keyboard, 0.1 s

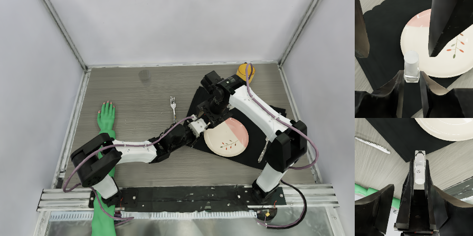R 93 773 433, -11 98 13, 57 17 -80, 53. L 76 837 418, 76 31 57, 56 14 -82, 20. Camera 945, -2 86 50, 100 3 0

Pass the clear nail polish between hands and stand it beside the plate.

R> f3 w1 L> x20
